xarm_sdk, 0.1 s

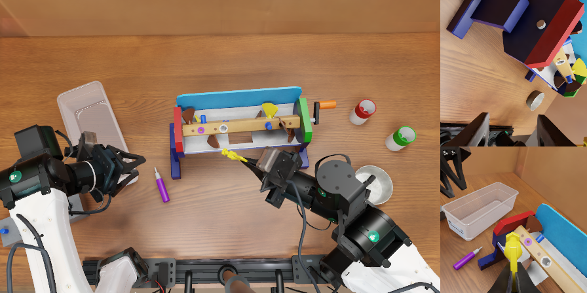R 207 -21 316, 53 79 -30, 85 -50 18, 3. L 221 216 258, 36 -62 -69, 56 -45 70, 36. Camera 29 40 917, 33 -1 -94, -2 -100 1
right.set_servo_cartesian([206.7, -20.9, 315.7, 148.3, -69.5, 89.7])
right.set_gripper_position(30)
left.set_servo_cartesian([221.0, 215.8, 257.6, 134.9, 10.3, 40.5])
left.set_gripper_position(318)

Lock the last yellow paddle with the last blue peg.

right.set_servo_cartesian([226.9, -19.7, 308.6, 198.2, -61.3, 25.3])
right.set_gripper_position(0)
left.set_servo_cartesian([209.1, 288.8, 223.1, 144.1, -0.7, 39.9])
left.set_gripper_position(321)
